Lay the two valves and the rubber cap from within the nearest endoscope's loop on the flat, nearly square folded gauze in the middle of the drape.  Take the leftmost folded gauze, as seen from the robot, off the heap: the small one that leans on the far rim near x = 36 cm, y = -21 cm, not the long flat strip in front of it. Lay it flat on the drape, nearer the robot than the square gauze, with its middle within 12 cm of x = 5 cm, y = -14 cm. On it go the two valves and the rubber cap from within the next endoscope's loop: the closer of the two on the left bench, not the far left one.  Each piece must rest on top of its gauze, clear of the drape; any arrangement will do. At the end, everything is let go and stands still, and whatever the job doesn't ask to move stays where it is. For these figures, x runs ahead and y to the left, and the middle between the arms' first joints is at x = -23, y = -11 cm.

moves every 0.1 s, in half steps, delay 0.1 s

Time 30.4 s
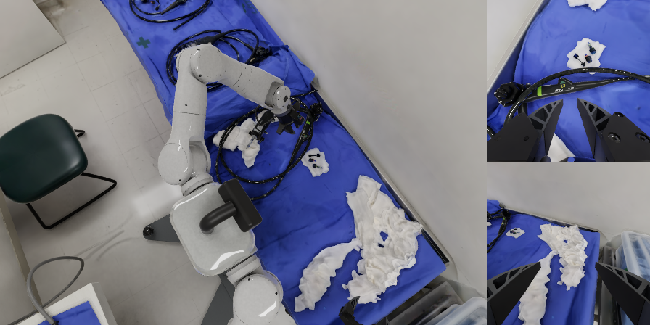C572 R593756221552556564579496439089e482727166 L548798388545589490449517416034e460686386

L443480546491452479500
L443480546491452481500
L448478546492450480500
L456478545494454481500
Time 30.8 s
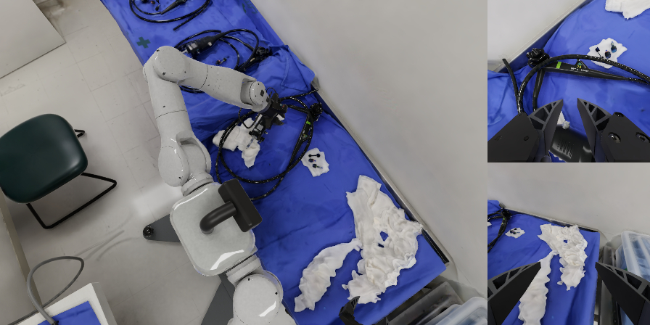C572 R593756221552556564579496439089e483727166 L534796398556583504484516403034e434694387

L482480522494474484500e439536482
R505510528493496500500 L487472530495472482500
R513520555488494499500 L462478547495458482500
R515532596481486499500 L447486555498452486500
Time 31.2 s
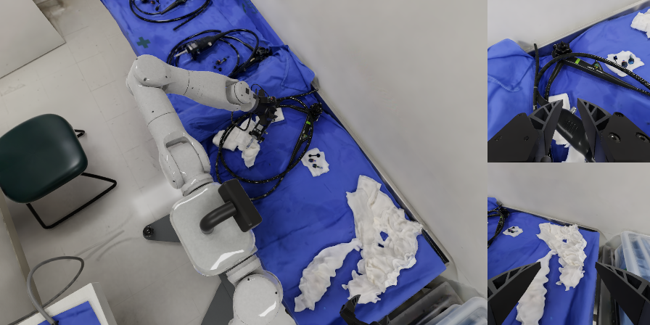C572 R594757224552558563579494440089e486726165 L527794405563576516512511401034e421698383

R521540617474484499500 L446490553498452486500
R519542633472480498500 L448492549496454485500
R521542634474480499500 L448494549494454484500
R518544635474480499500 L439496560495462489500
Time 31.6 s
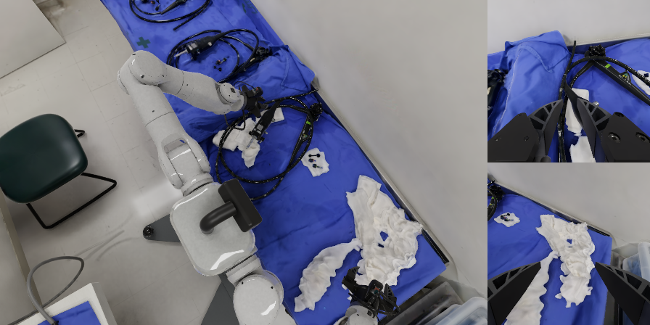C572 R600765247548568555584482449089e509724162 L516792416562569537547504412034e420689380

R519544633472480498500 L429500570493470495500
R520546629471480499500 L418500592497476500500
R524546627471480499500 L413504600498480503500
R525546625470482498500 L412508604497482505500
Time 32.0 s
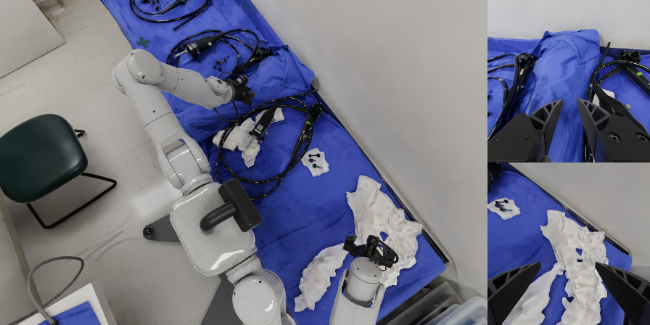C572 R605774273542578546589473464089e545716173 L501793432556569546565498424034e419686378

R525546625470482498500 L413512607495482507500
R524548627470482498500 L417518608497482505500
R528546624471484497500 L419526605497482505500
R527546622471482497500 L419532605495480507500
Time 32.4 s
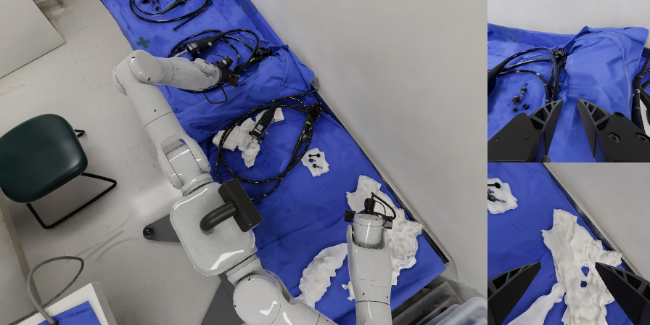C572 R610784298538586533592466481089e571705204 L483795454547573550574499433034e419689378

R528548613471482497500 L424530605495480507500
R535560607482490497500e510490663 L439548601495484504500
R536574601494498498500e496510649 L451566598496484502500
R535566571 L478576563496488499500
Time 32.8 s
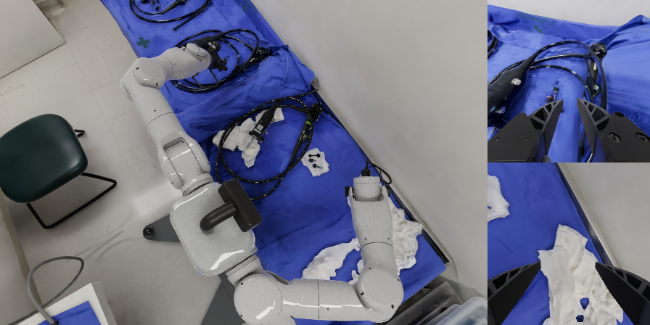C572 R616795322537590524593464495089e577704236 L468803476536577553581501442034e418704382

R525556554 L506570536499496494500
R515530528 L518538515500498493500
R505510506 L514510505
L508496503
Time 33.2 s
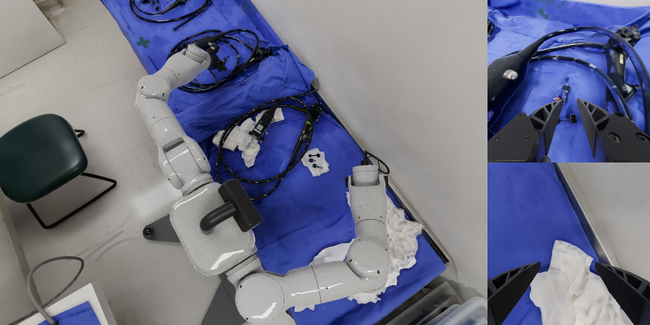C572 R620804331537590523593463495089e576709251 L467814482535577553583500445034e419724382

L503498502
hold
hold
hold
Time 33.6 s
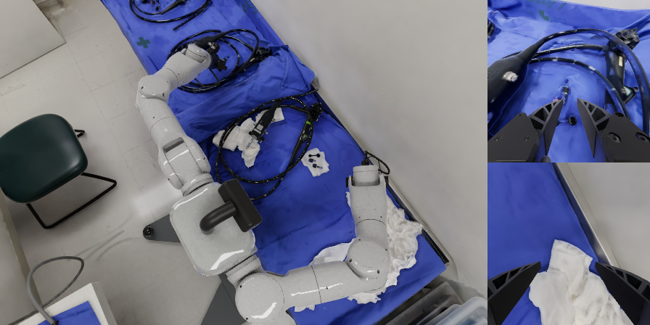C572 R620804331537590523593463495089e576709251 L467814483536577553584499445034e420726382

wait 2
R501518496502502501500 L503512520500492500500
R504538491 L507524539500482500500
R509546491 L523528540500486497500
R511540498 L531526536501496496500
R505522503 L523512523
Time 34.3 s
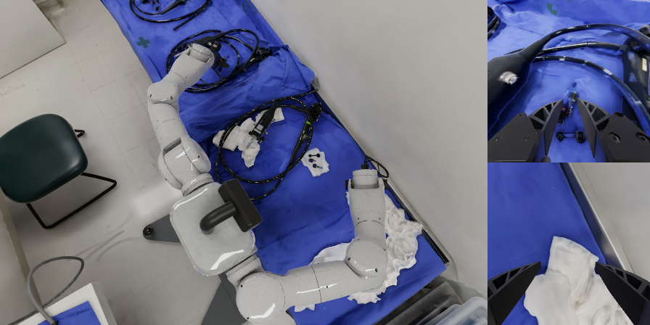C572 R622811330537590523593463494089e576712251 L468819489530577556588501452034e426735382

R502508501 L514500508
L504496501
hold
hold
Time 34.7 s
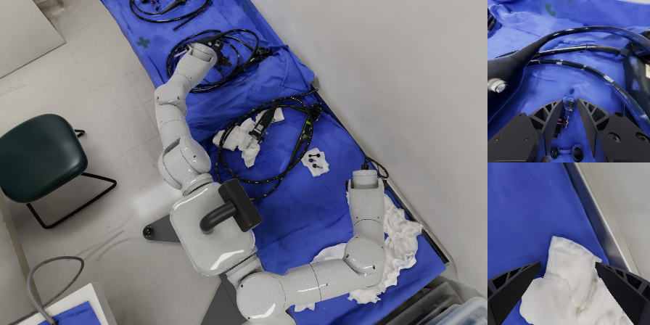C572 R623812330537590523593463494089e575714253 L470820491531577556588500452034e431738383

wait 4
R500502500 L500504500
R500504500 L500506500
R502504501 L502504501
R502504501 L504502501
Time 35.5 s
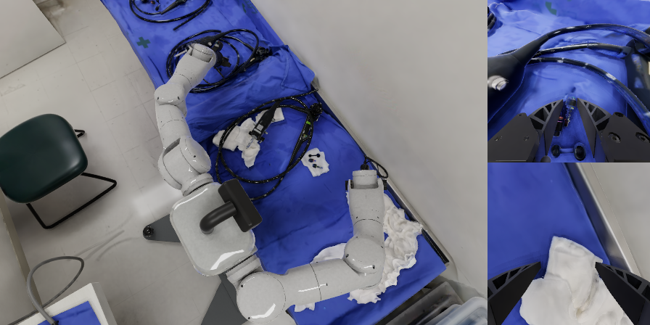C572 R622813330537590523593463494089e575714253 L469821491531577556588500452034e431738383

R502504501 L504504501
L503504500
R502504501e496492512 L503504500
R503504502e496492512 L503506500
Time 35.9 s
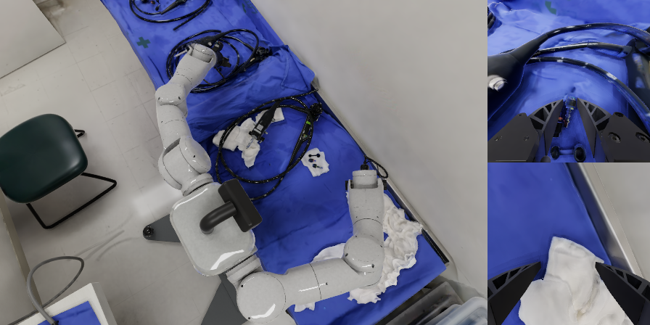C572 R623814331537590523593464494089e575714253 L470821491531577556588500452034e432739383

R504500501 L503506500
R504502501 L502508497
R500500500 L500500500
R500500500
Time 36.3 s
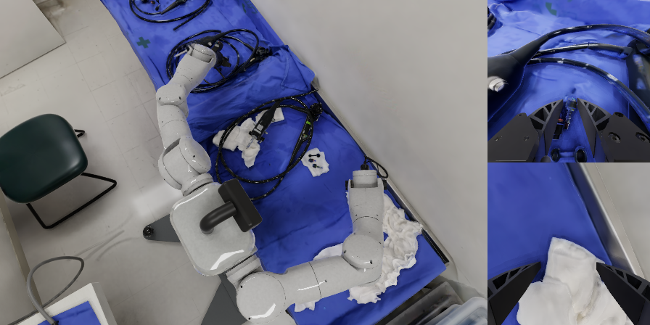C572 R623814331537590523593463494089e575714255 L470821492531576557588500452034e433739383

hold
hold
hold
R500500500500500500460 L501502498500500500466
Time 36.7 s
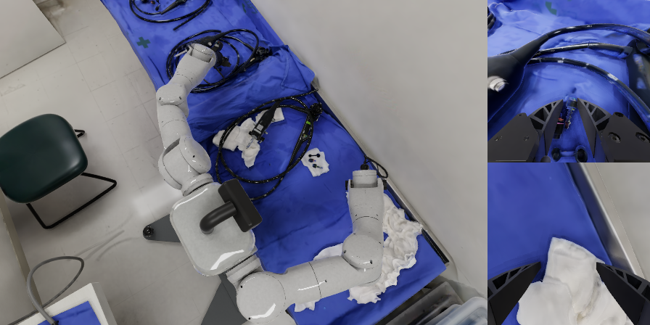C572 R623814331537590523593463494089e575714255 L469821492531577556588500452034e433739383

R500500500500500500460 L501502498500500500466
R500500500500500500460 L500502500500500500481
R500500500500500500460 L500502500500500500485
R500500500500500500460 L500502500500500500485
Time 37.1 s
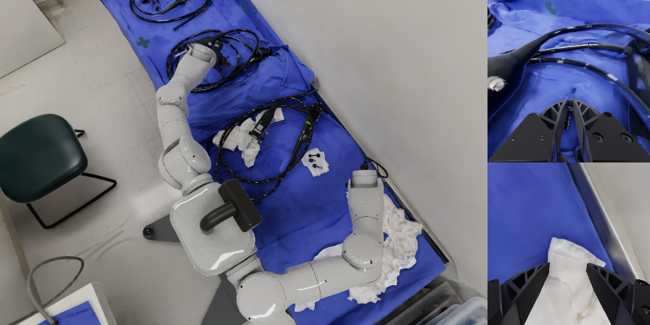C572 R623814331537590523593463494054e575714255 L470821492531577556588500452016e433739383

R500500500500500500460 L500502500500500500485
R500500500500500500460
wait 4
R490478493
R481454489
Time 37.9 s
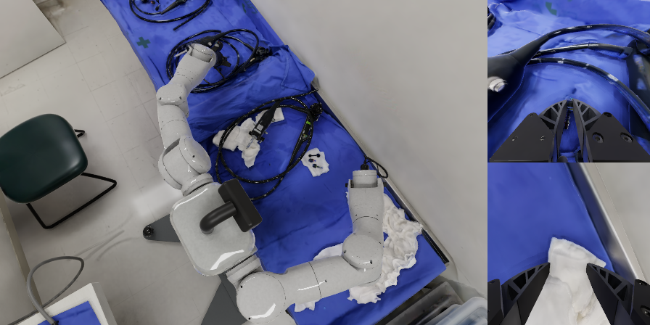C572 R623814330537590523593463494053e575713254 L470821492531576556588500452016e433739383

R449440482499500504490
R420436478497500508490
R395464480492498514490
R382490483491498520490e496462499
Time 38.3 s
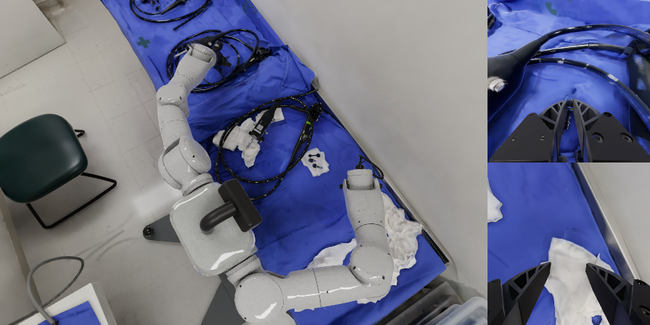C572 R611804326534592520594467494052e576705247 L470821492531576556588500452016e433739383

R376504481489498522490e491462513
R383504479487498518490
R378506475486498520490
R377504480489498519490
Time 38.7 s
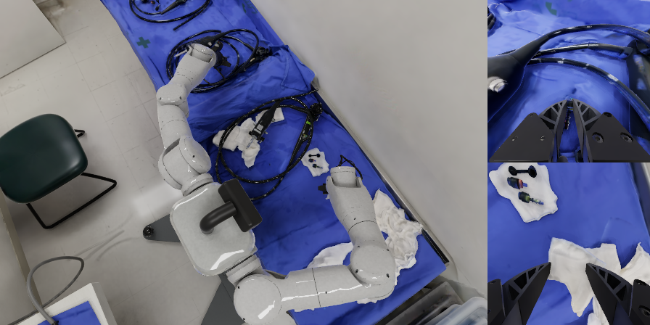C572 R586805321519597512598481496052e575699248 L470821492531576556588500452016e432739383

R378502483489498519490e482462536 L502472497
R377502480488498521490e476456544 L505442493
R401526477488496514490 L508402489
R415550482489498512490 L513380482
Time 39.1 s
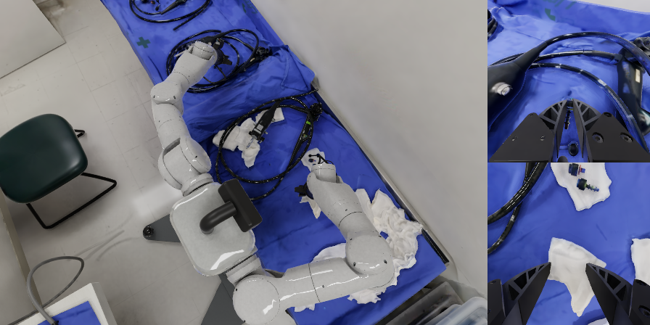C572 R561806317504600504600496497052e572695254 L471814490531577556588498453016e428733383

R448558488494498508490 L543396459503510502490
R481556496e493522531 L570422442502516504490
R500542497e490510528 L588464423499520504490
R502528497 L598482422502520501490
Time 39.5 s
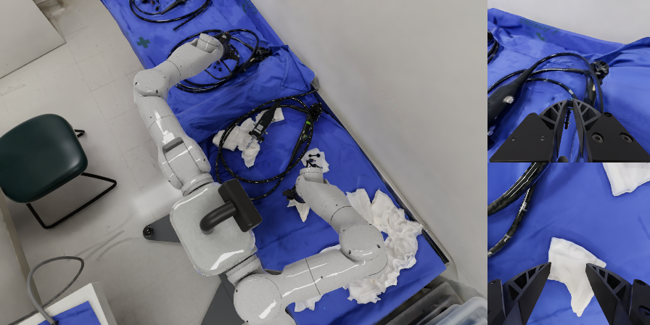C572 R552818315500600501600500498052e571699260 L485795479535577554584499445016e419717383

R503512500498500499525 L598494412502520501490
R500504500500500500525 L597492407500518500490
R500498500500500500520 L589492401500520500490
Re492486511 L585492396501524498490
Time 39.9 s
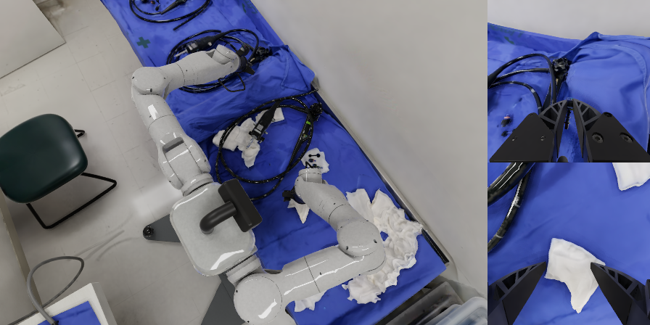C572 R552820315500600500600500498073e570700262 L502795462541577549577500436016e418714383

R500474500e489466505 L574494391501522498490
R503450500 L566496388500520500490
R511426478503504500515 L559500380499518502490
R517414455507508500515 L558498379500518500490
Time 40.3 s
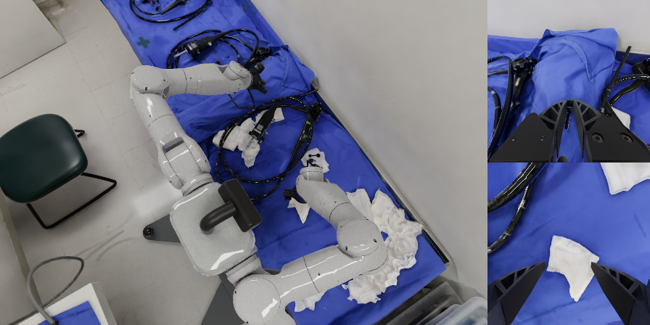C572 R553813314500600500600500497078e570694259 L517795439548577543567500425016e418713383

R533430425513514499508 L556500375501518498490
R541452404517518497500 L550500376501516498490
R540464391516522499500 L546502371498518499490
R537464394517522500500 L542502371498520499490e496574488
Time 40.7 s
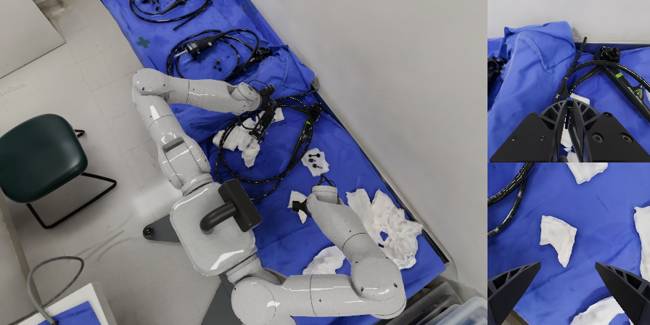C572 R560800298503599510599498487089e571684235 L527796414552577537557501418016e418718382

R540462394520522499500 L539502368498522499490e497584483
R536462396520524499500 L529512364496522499490
R535462398520524499500 L528506366498522499490
R536462400521522498500 L530500367500522497490
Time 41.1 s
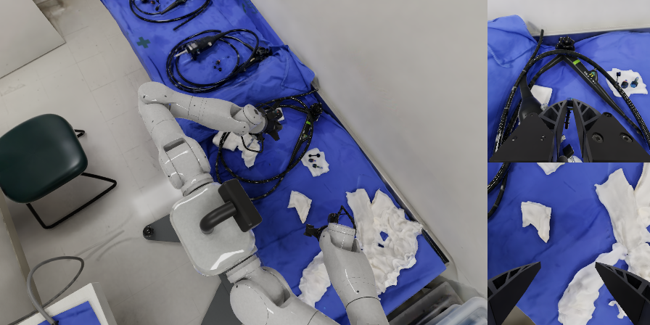C572 R570792276509597521596497472089e563685199 L534797388557577529544501410016e419733379

R534462409524522497500e375488385 L527500365498522496490
R531460414527520497500e373390458 L523500367498520496490e524584466
R540462398519520494500e378370485 L521502366498520499490e530588460
R541464399515520493500e391400492 L520504360497520498490
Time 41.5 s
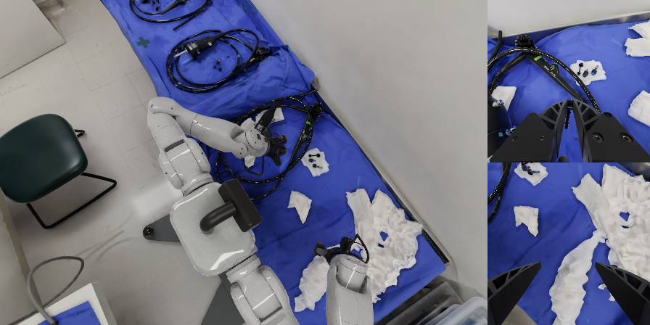C572 R577785261514593534592500462089e545685178 L538799361560577520529502404016e424748374

R521484439504512498500 L520500363498520496490
R504496483 L519500365497518498490
L519502365497518498490
L519502365497520498490
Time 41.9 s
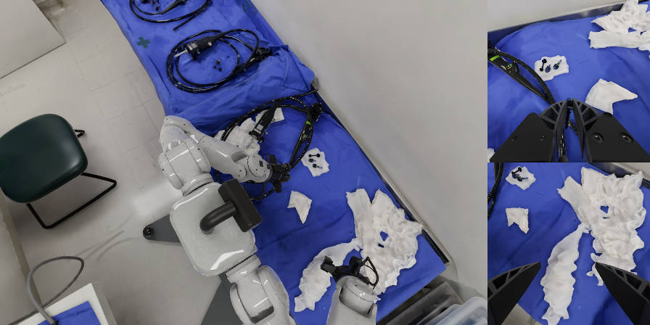C572 R581783251518592536590500456089e533675177 L541800333563577512516501401016e433764365

L525514374498520499490e568546459
L533524384498518499490e572538463
L540536433500510500490
L543546477
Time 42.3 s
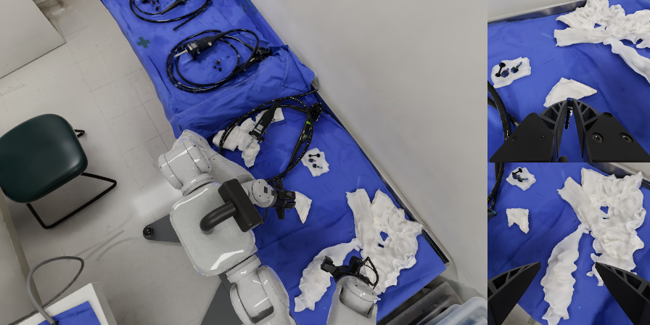C572 R581782251518591536590500456089e533675177 L546805309564577502503500400016e444773356

L526530501
L508508506e509494511
L502498504e505494511
L503498507
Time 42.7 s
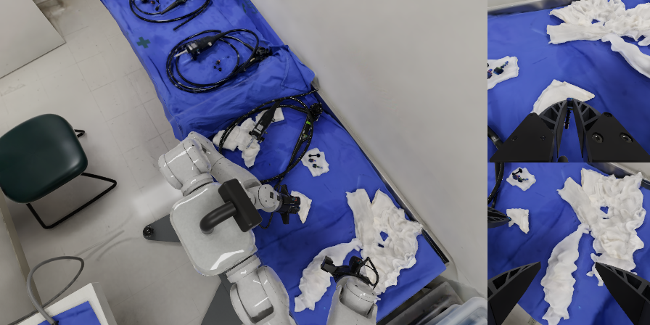C572 R581782251518591536590500456089e533674177 L550810307564577502503500400016e449774355

L501500506
L501500506
L499500504
hold
hold
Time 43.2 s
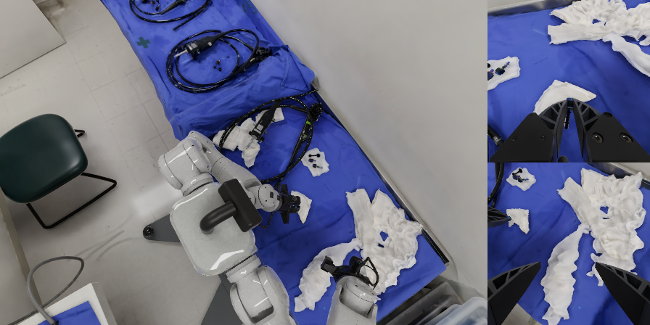C572 R581782251518591537590500456089e533674177 L550810307564577502503500400016e449774355

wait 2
L522506503
L543512508
L548522509
L541530507e535492512
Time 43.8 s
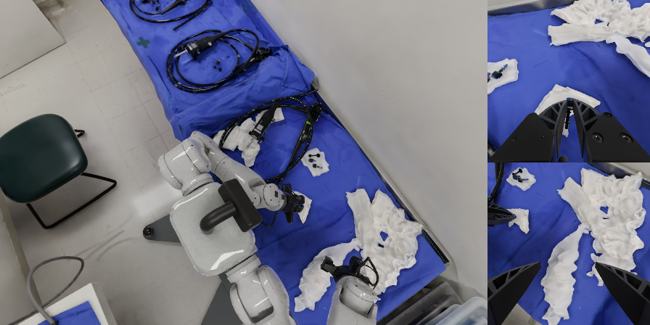C572 R581782251518591537590500456089e533674177 L556812308564577502503500400016e452774355

L522528503e523490516
L508522503
L500514500501502498514
L498506499500500500509
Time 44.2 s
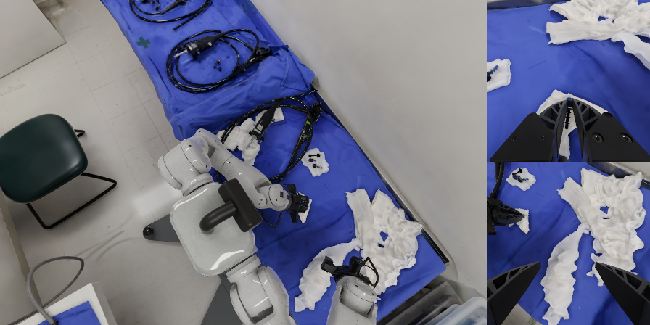C572 R581782251518591537590500456089e533674177 L560817309564577502503500400016e456773357

L498502499500500500506
hold
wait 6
L499472502
L498444503
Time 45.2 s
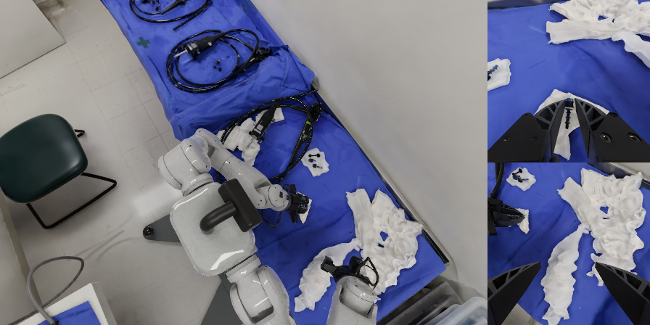C572 R581782251518591537590500456089e533674177 L559816309564577502503501400024e456773357

L495432531498490499510
L487436560497480500510
L475460595499472502505
L469478617499466502500e458476536
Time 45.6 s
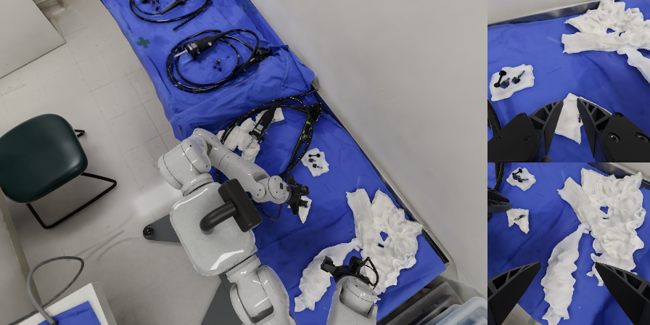C572 R581782251518591537590500456089e533674177 L557805318563577508513500401033e454772359

L464488628499462504500e454470538
L465486630499462504500
L464486628498462503500
L462486630499462502500
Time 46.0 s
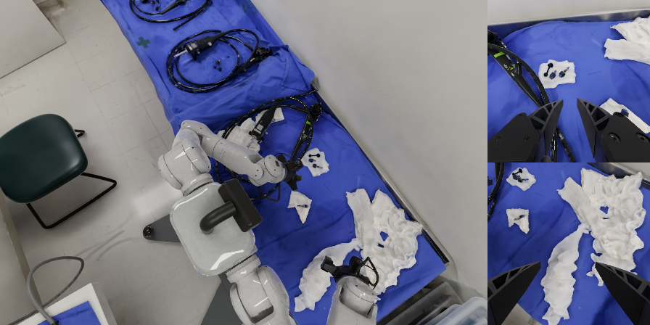C572 R581782251518591537590500456089e533674177 L550802344557579523539498408033e446767365

L464486628500462503500
L464488628499462504500
L462488630499462504500
L460486631499460504500
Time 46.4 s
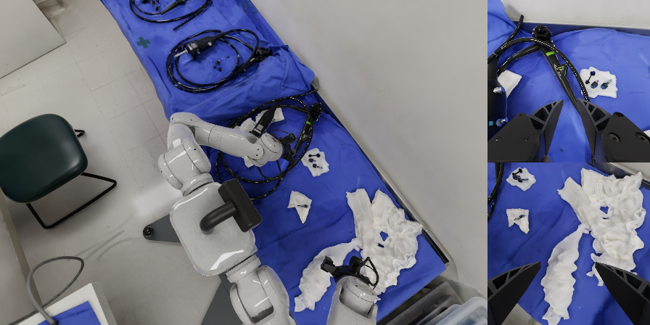C572 R581782251518591537590500456089e533674177 L543799370547581536563498422033e439761370

L456486628498458503500
L455488627498456503500
L452490628499454504500
L454488624499454504500
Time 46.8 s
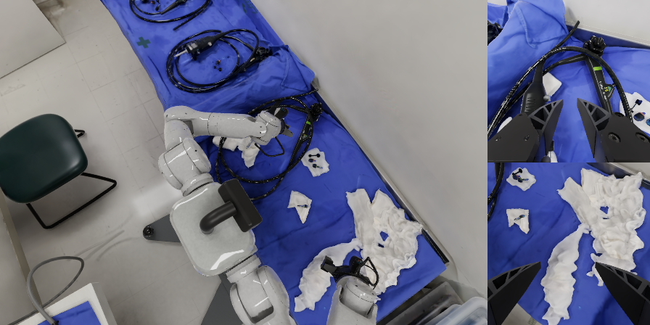C572 R581782251518591537590500456089e533674177 L534797396531583547584499445033e436756374

L451486622499462502500e494448537
L448482627499468502500
L442486625499468502500
L442488621498468499500
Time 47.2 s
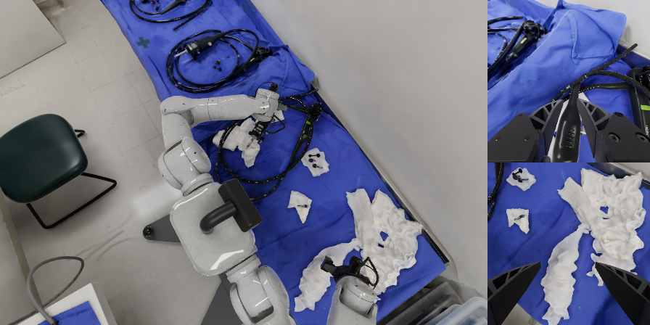C572 R581782251518591537590500456089e533674177 L523796421516584551595500470033e435749379

L437492617497466500500e495464518
L433492617497464500500e503464520
L428490613498460499500
L423494607496458499500
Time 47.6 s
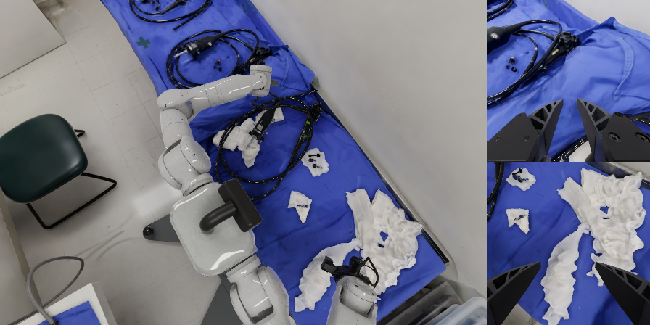C572 R581782251518591537590500456089e533674177 L509795445503586552600500495033e435743382

L411502589496458499500
L404506574497460498500
L390514555497462498500
L379518540497462498500
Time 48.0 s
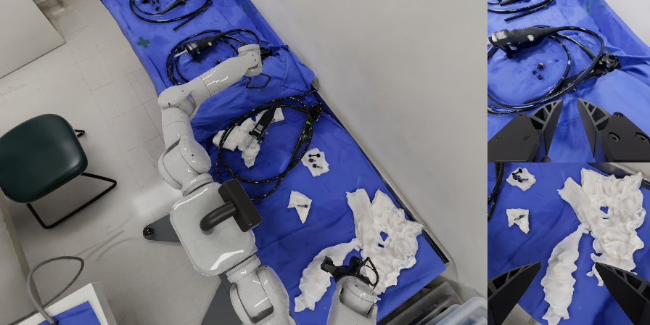C572 R581782251518591537590500456089e533674177 L490796462488587548597499524033e435741383

L386542530497468500500e466474500
L401564526496474502500e480486498
L435568520498486503500
L470568515
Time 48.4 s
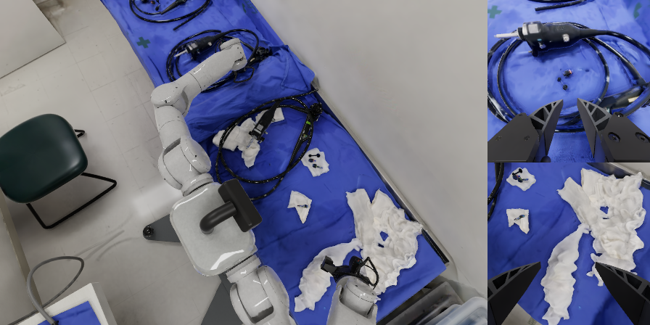C572 R581782251518591537590500456089e533674177 L470805469480588543590499544033e430738383

L492542504
L500514497
L504498501
hold
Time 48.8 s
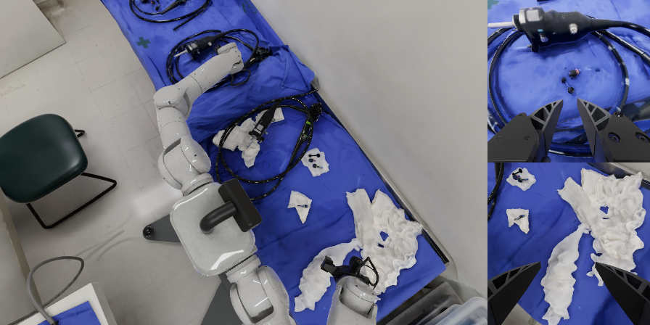C572 R581782251518591537590500456089e533674177 L467812470478588543589500545033e432740382

L504498501
L504498501
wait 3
L495516511
L490532525
L488538524
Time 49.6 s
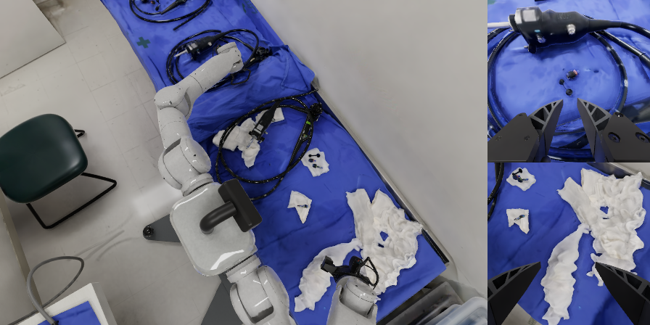C572 R581782251518591537590500456089e533674177 L466814472479588543589499545033e433741382

L492536519
L494526513
L495518507
L499508504500500500466
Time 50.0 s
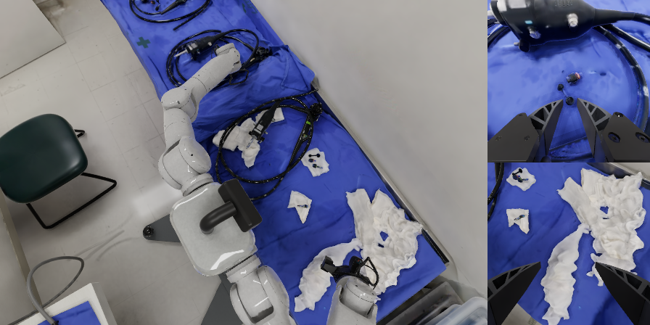C572 R581782251518591537590500456089e533674177 L465820476479588543589499545033e438743382

L500504500499500502466
L500500500499500502481
L498500499500500500487
L497500500500500500487
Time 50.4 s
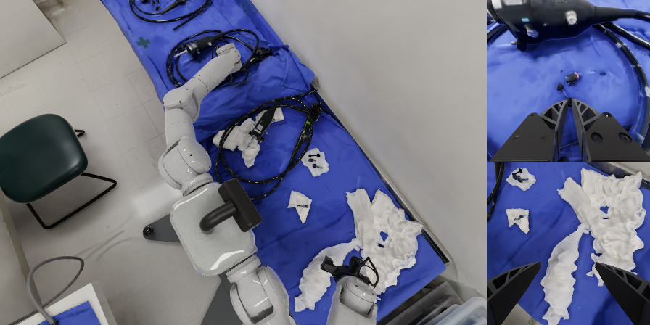C572 R581782251518591537590500456089e533674177 L465821476479588542589500545015e439744382

L496502499500500500487
hold
hold
hold
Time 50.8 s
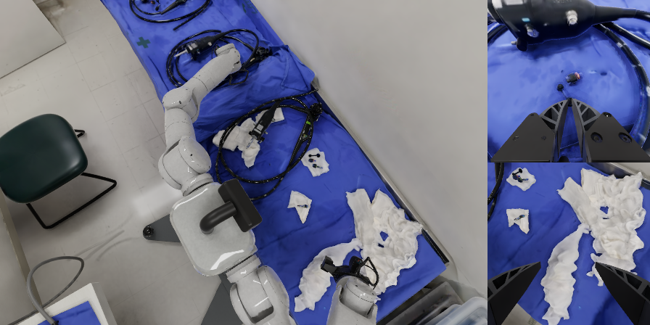C572 R581782251518591537590500456089e533674177 L465821476479588542589500545015e438743383

hold
L502472497
L503444495
L512408494
L521388488
L552402485502516501490
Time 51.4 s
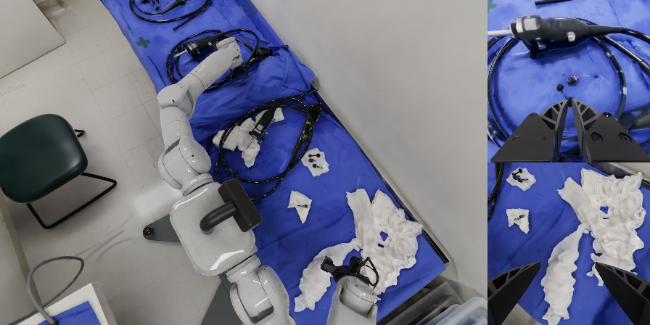C572 R581782251518591537590500456089e533674177 L466808474479588542589500545015e435740383

L575426484503530500490
L603460475501540498490
L617480470500546500490
L624494452500546500490
